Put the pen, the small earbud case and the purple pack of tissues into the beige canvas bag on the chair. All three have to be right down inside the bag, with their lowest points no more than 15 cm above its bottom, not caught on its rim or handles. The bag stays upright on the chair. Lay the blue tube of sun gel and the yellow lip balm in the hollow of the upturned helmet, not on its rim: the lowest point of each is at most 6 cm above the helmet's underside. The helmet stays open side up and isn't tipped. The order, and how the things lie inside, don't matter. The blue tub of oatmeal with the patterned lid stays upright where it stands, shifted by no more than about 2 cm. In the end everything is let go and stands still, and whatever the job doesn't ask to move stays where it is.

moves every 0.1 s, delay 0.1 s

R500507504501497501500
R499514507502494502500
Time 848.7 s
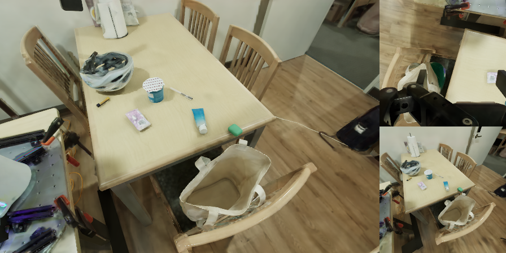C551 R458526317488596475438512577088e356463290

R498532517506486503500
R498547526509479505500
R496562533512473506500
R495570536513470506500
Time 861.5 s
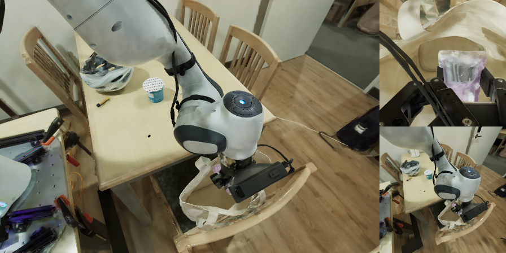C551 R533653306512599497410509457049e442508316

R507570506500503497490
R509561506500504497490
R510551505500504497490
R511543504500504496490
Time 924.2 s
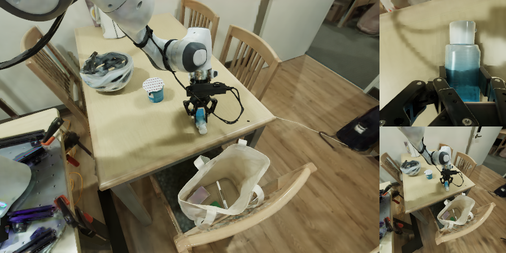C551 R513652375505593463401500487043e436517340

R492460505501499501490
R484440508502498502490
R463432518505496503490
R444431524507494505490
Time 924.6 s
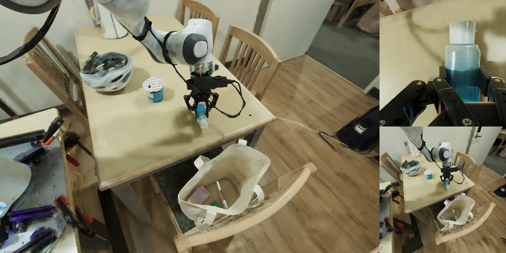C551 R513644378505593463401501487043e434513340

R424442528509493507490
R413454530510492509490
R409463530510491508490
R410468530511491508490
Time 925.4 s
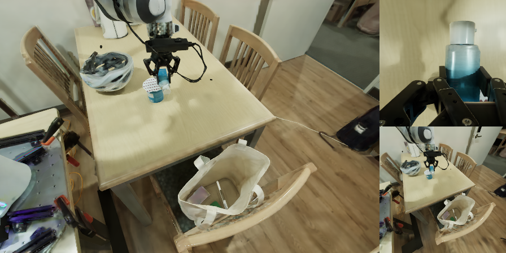C551 R469619405497598482405492470043e417487335

R420469532513491503490
R421469533514491503490
R422470533514491503490
R423470532514491503490
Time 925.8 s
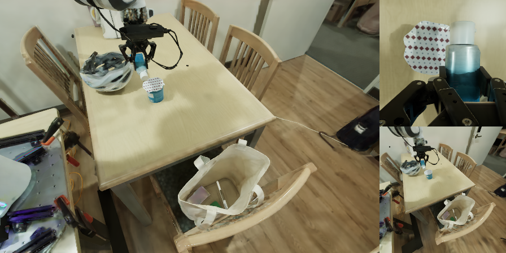C551 R448612417494599492408491461043e409480334

R425471532514491502490
R426471533514491502490
R427473534514492501490
R427475535514492501490
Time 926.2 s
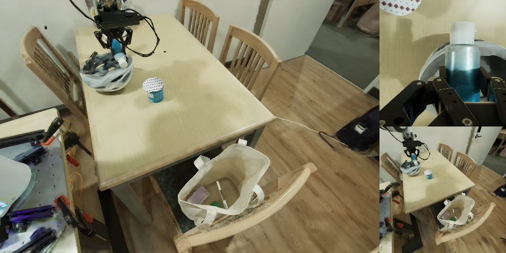C551 R425604431490599503413493451043e402476333

R439498529513493500490
R451520524512494500490
R477545510508497500490
R497563502505500501490
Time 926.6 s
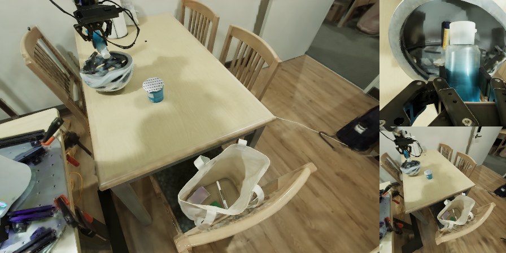C551 R405603441488599513418498443043e398475335

R512567498504502500490
R516565499503502500490
R514554500503502499490
R510543503503502499490
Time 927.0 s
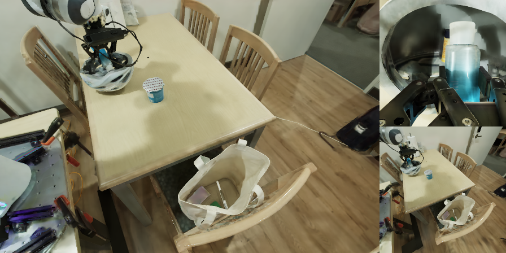C551 R406622439487598514419497442043e404483342

R508528506503502498490
R507519506503502498490
R506510506503502497490
R505504505503502497490
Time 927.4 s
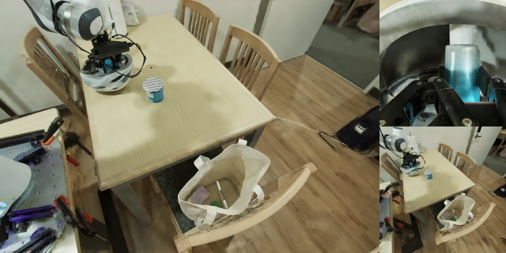C551 R407631439486598514419497442043e408488346

R505501505502502497490
R504499504502502498490
R504499504502502498490
R504500502502502498490
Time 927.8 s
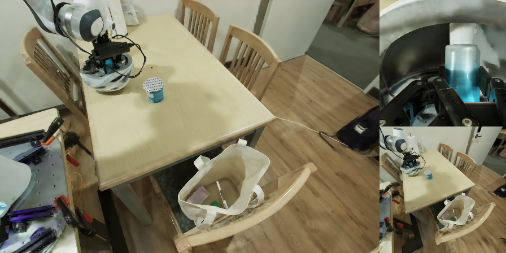C551 R408632440486598515419497442043e408489347

R504500502502502498490
R502500501
hold
R500499498
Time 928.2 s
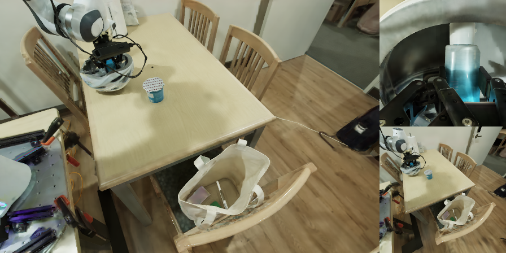C551 R409632441488598516418500443043e407489348

R500499497
R500499497
R500499497
R500499497
R500498498
R500498498
R501498499
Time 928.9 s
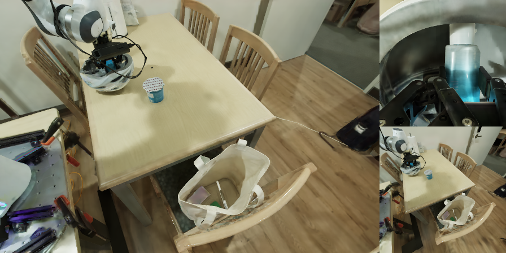C551 R408632440488598517418500443043e407489348

R501498499
R501498499500500500520
R501498499500500500520
R500499499500500500520
R500500499500500500512
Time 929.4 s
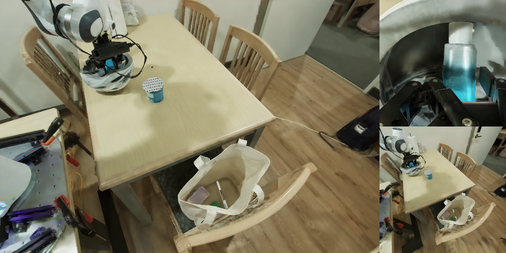C551 R408632440489598517418500443056e407489347

hold
hold
hold
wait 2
R498492501500500500525
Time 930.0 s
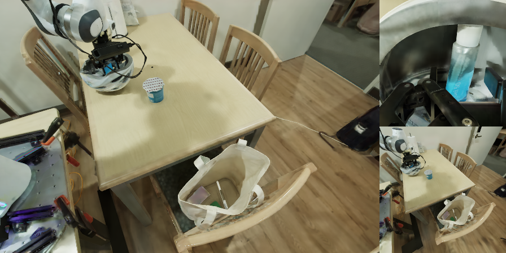C551 R409632440489598517418500443063e407488347

R496485502500500500525
R492463503500500500521
R487444502499500501512
R485427500
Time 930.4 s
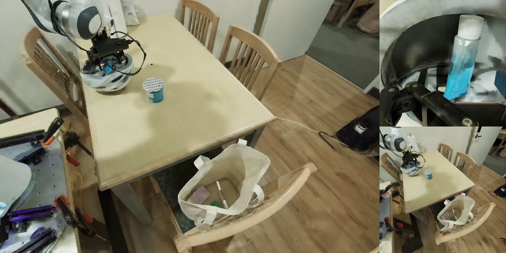C551 R407626442489598519418502443088e405485344

R484417497
R486421494
R488430492
R491450491498498501500
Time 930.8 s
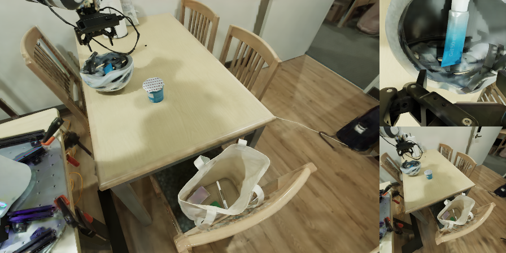C551 R405605444490598519417502445088e399477337

R493466491498498502500
R495482492498498502500
R495492494498498503500
R494496496499497503500
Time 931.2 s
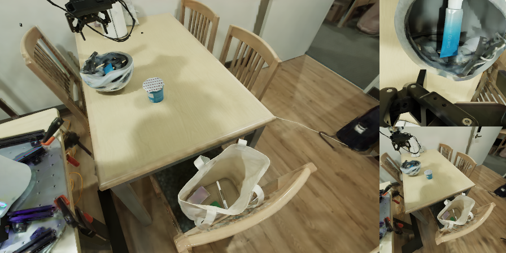C551 R404595443492598518416503445088e393471331

R493497498499497504500
R493496499499497504500
R494496500499498504500
R495496500499498503500
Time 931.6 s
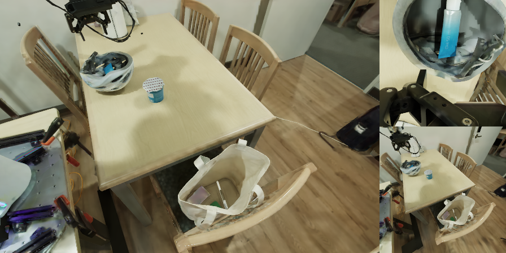C551 R404595442491598517417502444088e392471331

R497496501
R499496502
R500497502
R501499502
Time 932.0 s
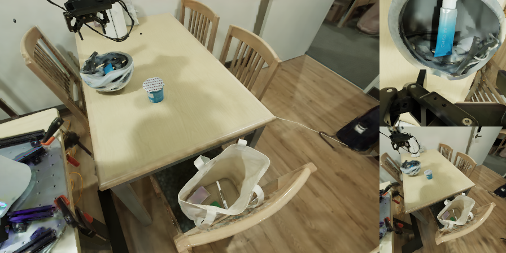C551 R403594442488598516418500443088e392471330

hold
hold
hold
hold
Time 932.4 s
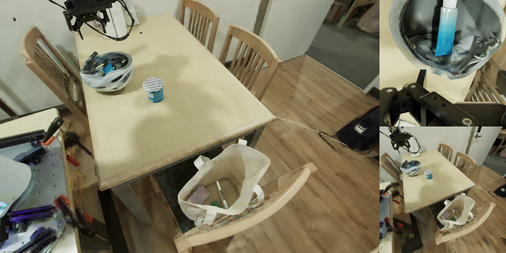C551 R403593442488598516418500443088e392471330

hold
hold
hold
hold
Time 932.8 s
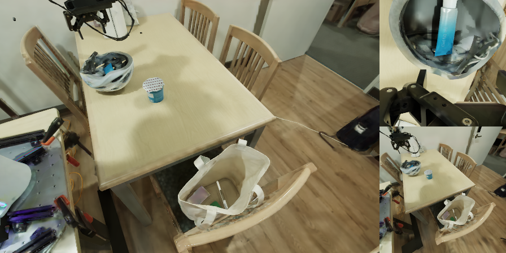C551 R403593442488598516418500443088e392471330

hold
hold
hold
hold
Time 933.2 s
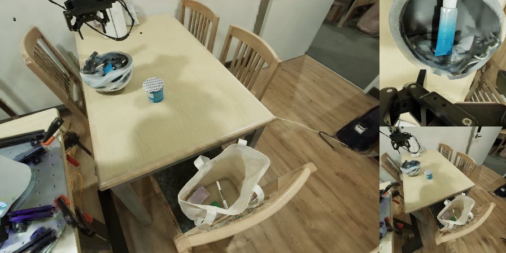C551 R403593442488598516418500443088e392471330

hold
hold
hold
hold
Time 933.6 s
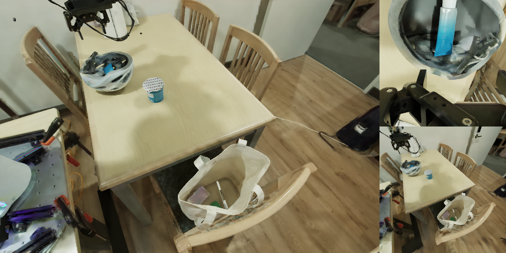C551 R403594442488598516418500443088e392471330

done
